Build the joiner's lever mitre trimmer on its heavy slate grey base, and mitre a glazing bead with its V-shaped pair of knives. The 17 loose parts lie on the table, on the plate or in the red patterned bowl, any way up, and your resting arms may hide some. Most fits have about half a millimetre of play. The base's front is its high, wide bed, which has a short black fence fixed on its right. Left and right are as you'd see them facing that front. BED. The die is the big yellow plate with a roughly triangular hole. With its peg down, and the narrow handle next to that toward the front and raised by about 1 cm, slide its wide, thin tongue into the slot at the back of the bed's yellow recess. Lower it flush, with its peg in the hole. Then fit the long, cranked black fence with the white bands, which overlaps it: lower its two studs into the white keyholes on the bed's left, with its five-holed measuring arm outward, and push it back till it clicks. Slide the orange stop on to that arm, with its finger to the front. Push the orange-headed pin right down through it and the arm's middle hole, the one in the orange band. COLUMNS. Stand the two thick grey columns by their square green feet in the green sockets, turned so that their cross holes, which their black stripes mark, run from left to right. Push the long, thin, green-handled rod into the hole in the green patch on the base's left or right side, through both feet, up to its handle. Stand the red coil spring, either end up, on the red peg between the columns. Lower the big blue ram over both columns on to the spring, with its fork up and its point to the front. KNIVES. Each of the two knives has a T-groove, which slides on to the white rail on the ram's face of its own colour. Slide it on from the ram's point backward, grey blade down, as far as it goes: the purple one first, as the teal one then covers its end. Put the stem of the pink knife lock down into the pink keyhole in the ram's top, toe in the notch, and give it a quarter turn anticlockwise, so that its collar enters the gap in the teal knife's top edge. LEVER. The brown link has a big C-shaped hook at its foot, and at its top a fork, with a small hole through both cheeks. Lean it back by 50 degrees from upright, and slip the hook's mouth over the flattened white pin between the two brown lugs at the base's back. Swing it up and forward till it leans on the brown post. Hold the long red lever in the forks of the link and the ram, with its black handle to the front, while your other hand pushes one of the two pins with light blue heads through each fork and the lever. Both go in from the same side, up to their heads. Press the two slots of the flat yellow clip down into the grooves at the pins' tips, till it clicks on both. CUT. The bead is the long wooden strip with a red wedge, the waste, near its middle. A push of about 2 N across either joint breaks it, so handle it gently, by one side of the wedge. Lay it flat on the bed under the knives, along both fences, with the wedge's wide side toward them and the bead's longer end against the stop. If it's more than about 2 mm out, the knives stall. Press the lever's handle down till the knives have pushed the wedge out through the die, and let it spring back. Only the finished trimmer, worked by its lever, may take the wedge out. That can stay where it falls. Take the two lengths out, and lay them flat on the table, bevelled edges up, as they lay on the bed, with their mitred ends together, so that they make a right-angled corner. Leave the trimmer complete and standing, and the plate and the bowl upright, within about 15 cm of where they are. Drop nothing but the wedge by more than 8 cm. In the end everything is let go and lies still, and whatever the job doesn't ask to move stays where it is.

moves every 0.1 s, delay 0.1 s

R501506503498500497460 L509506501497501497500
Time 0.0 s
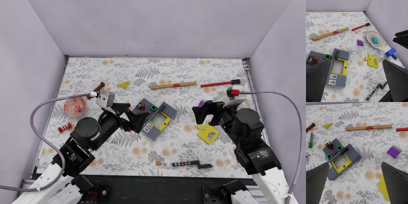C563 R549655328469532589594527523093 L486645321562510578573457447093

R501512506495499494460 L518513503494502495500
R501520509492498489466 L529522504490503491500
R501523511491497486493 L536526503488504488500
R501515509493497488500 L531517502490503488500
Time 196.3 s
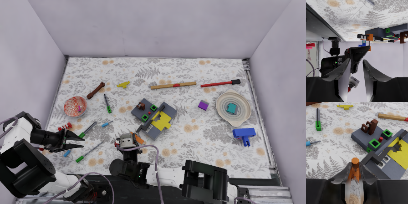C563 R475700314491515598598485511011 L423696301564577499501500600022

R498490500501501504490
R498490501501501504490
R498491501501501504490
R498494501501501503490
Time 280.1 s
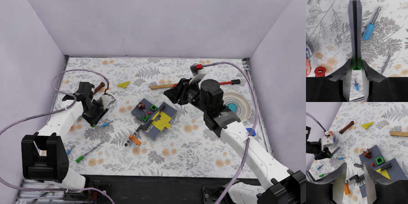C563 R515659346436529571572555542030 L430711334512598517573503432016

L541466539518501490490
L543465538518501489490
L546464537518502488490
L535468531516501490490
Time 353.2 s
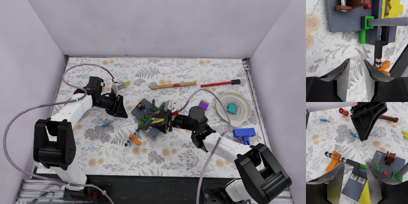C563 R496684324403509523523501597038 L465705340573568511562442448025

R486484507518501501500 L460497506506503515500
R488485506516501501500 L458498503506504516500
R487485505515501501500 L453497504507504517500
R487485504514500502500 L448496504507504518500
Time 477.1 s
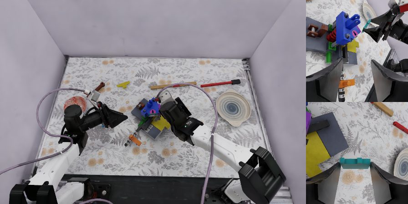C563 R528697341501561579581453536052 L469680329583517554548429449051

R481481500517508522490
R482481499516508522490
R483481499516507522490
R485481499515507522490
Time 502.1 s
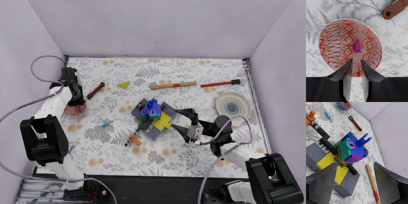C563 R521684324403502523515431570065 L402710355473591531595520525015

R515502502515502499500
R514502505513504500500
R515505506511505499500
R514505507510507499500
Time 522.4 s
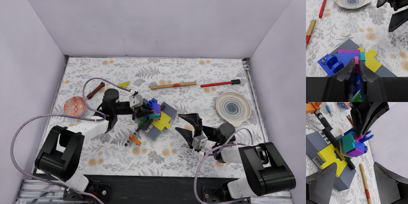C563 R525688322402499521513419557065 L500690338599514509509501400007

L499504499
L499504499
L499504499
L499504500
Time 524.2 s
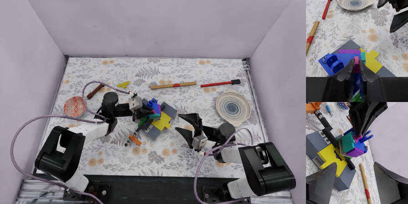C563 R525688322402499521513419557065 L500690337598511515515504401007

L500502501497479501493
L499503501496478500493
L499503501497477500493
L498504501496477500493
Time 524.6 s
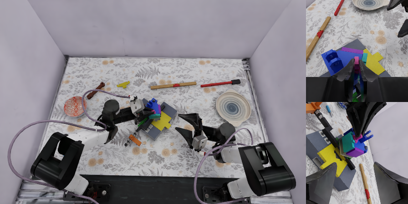C563 R525688322402499521513419557065 L500690338594511533533504406007

L499504501496477500493
L499502502497477500493
L498501502498477499493
L498500503498477499493
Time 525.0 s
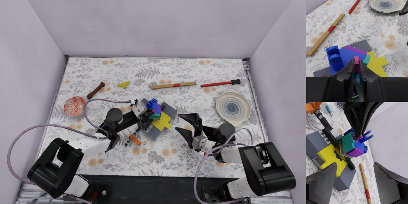C563 R525688322402499521513419557065 L500690338585511552552504415007

L498499503499477498493
L498499502498477499493
L497499502498477498493
L497499501498477499493
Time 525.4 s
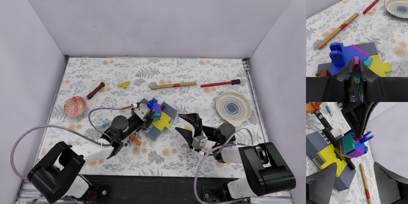C563 R525688322402499521513419557065 L501690338572510569569504428007

L497499501498478498493
L496499501499478499493
L497499502499478498493
L497499502499477498493
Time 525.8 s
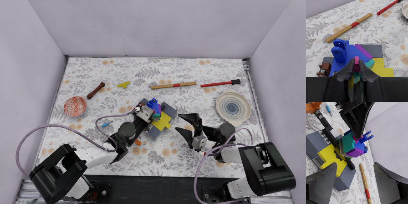C563 R525688322402499521513419557065 L500690338556510582583503444007

L497499502499477498493
L497499502499477498493
L497499502499477498493
L497499502498477499493
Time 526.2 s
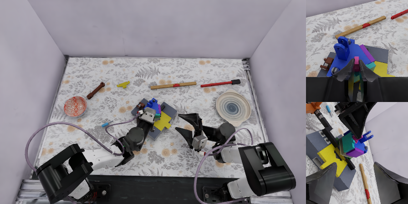C563 R525688322402499521513419557065 L500690338538508592593503462007

L497499502498478499493
L497499501498478499493
L497499501499479499493
L497499501499479499493
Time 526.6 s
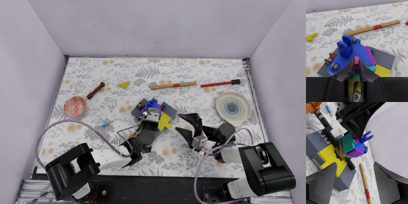C563 R525688322402499521513419557065 L500690339518509598598502482007

L496499501499479499493
L496499500499480499493
L496499500500480499493
L497500500500483499493
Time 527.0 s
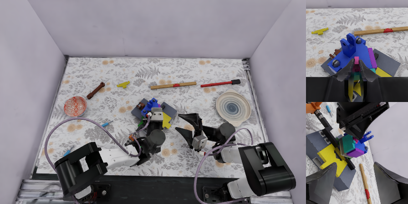C563 R525688322402499521513419557065 L500690339499509600600501501007

L498500500500485499493
L498499500500490499493
L498499500499495499493
hold
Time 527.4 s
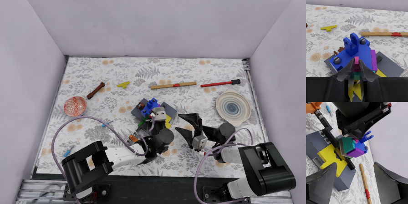C563 R525688322402499521513419557065 L499690339486508599599500514007

hold
L501498500
L502498500
L502498500
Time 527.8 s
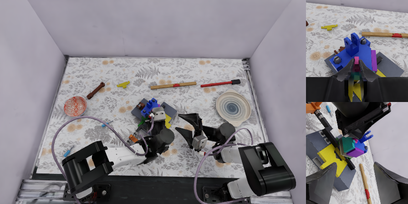C563 R525688322402499521513419557065 L499690339484508598599499516007

L502498500
L500497501500500501517
L498496502500499500517
L498496502500499500515
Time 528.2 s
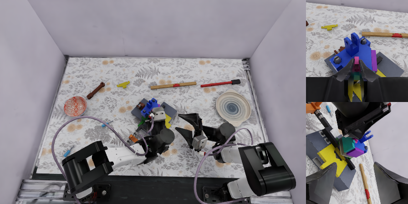C563 R525688322402499521513419557065 L499691339484508598599500516015

L499492502
L500491502501500497500
L500490502501500497500
L500490502501500497500
L500490502501500497500
L500491502501500497500
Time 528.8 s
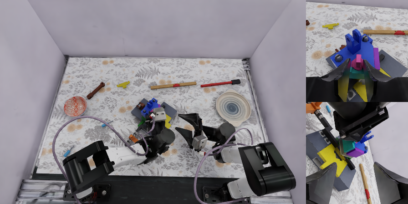C563 R525688322402499521513419557065 L498692338484509598599502516023

L500491502
L500491502
L501491502
L502491502502500497500
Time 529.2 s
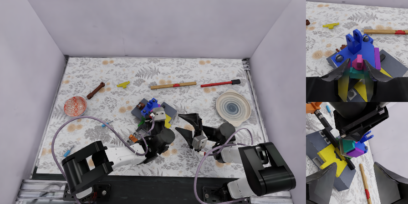C563 R525688322402499521513419557065 L498692339484510598599502516023

L503492501502500497500
L502492501502500497500
L502493501502500497500
L502494501502500498500
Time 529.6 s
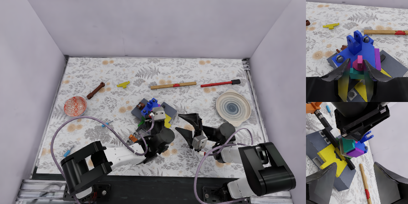C563 R525688322402499521513419557065 L498691339484510598599502516023

L502496501
L502498501
hold
hold
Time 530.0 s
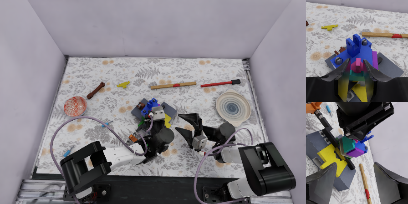C563 R525688322402499521513419557065 L499689339484509598599498516023

L499502500
L499503500
L499503500
L499503500
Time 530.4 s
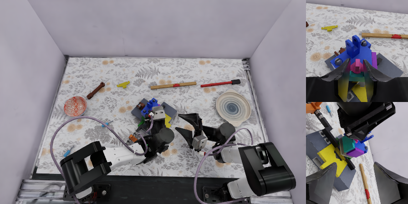C563 R525688322402499521513419557065 L499689339484508598599498516023

L499503500
L499503500
L501502494500500500512
L503501489500501500512
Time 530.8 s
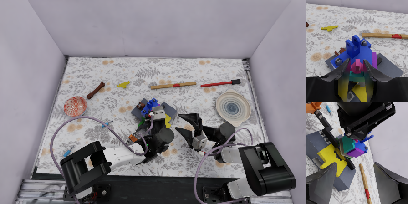C563 R525688322402499521513419557065 L499689339484508598599499516024

L504500483500501500510
L504500478
L503499474
L500498474
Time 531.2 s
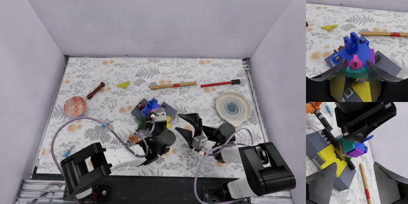C563 R525688322402499521513419557065 L500689336486508599599500514035

R495498509501501498500 L494498479499498499500
R490495517501502496500 L491500483499497499500
R487493524502503493500 L484502491498496500500
R485492526502504492500 L480503497498496500500
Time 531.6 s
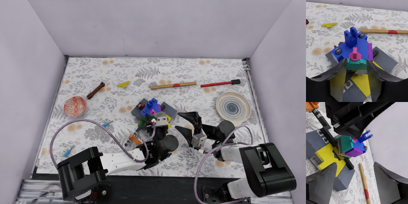C563 R524687325402500522512418557065 L501688332486509599599498514035

R486497523500505490500 L477503502497497501500
R487502521499505488500 L475503506496497502500
R488502517499505487500 L475504510495498503500
R489500514500505486500 L479506511493500504500
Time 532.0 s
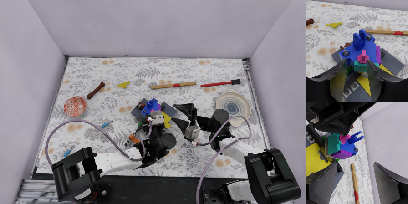C563 R520682332403506524508416554065 L496687333482510598598499518035

R490498508500504485500 L483508510492502505500
R491497505500503484500 L484508510492503506500
R493496500500501483500 L484510511491504507500
R494496496501501482500 L484510511490504507500
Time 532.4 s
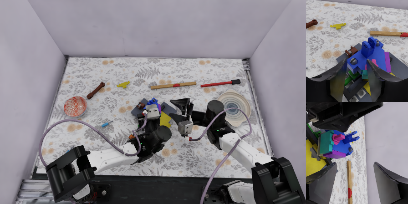C563 R517679335405517527499415552065 L491687338481514597598502519035

R497497491500500481500 L488507509491505507500
R498497487501499481500 L490504508491505506500
R500498486501498482500 L491502508492505506500
R502499485501497484500 L492501509492505505500
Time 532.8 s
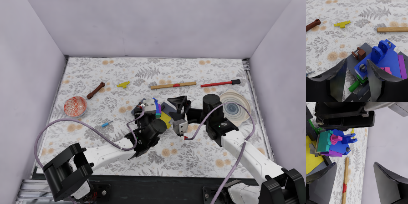C563 R515674334409531527486415550065 L486689342482521596598510517035

R503501485500497486500 L493499509493505505500
R503500485500497488500 L493498510493505504500
R502499486501497490500 L493497509493505504500
R501497488502497492500 L493497509493505504500
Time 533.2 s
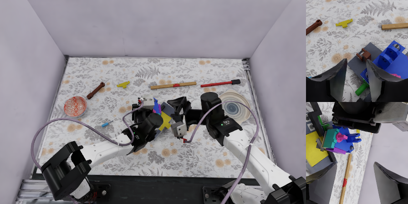C563 R516673330413542525475417550065 L483691346483526595598516513035

R500497491502498494500 L493497509493505504500
R499497494502498496500 L493497509493505504500
R498497497502498498500 L493497508493505503500
R498496498 L493497508493505503500
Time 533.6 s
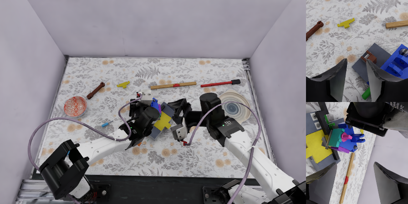C563 R516674328415547524470419551065 L480691349484531594597521510035

R497495499 L493498508493506503500
R497495499 L492498508493506504500
R497495499 L492498509493506504500
R498496499 L492497509493506503500
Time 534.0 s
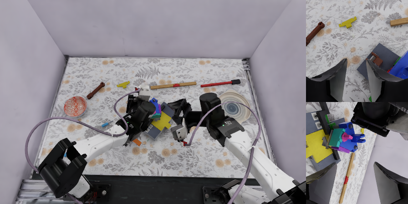C563 R516673328415547524469419550065 L477692352485537592597526505035

R499497500 L491497510492507503500
L490498510491508504500
L487499511490509504500
L486500512489510505500
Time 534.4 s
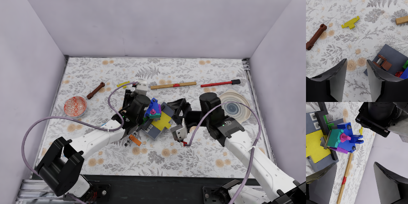C563 R516672328415547524469418548065 L473691357487543589596529500035

L484501513488511505500
L483501514487512505500
L480503515485514505500
L477506516483515505500
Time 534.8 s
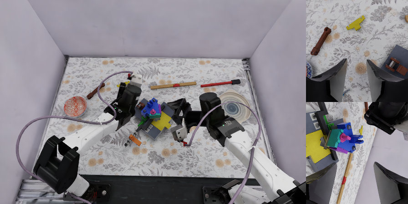C563 R516672328415547524469418548065 L466690362491550586594533491035

L472511516481518505500
L469516515480520505500
L477517509482518504500
L478516507483519502500
